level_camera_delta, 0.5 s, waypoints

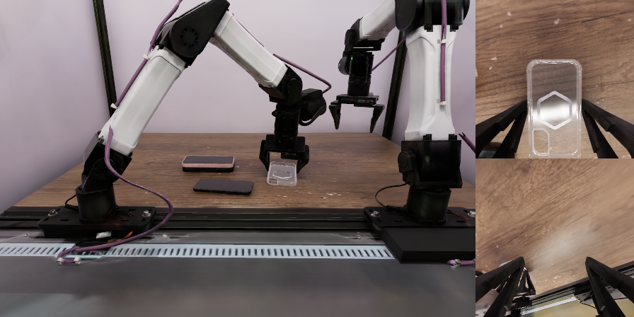R 335 179 813, 0 100 -1, 84 -1 -54, 88. L 124 280 746, 4 92 38, 98 3 -18, 75. Camera 303, 0 32 95, 100 0 0

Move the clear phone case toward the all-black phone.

R500500500500500500501 L499498500500500501490
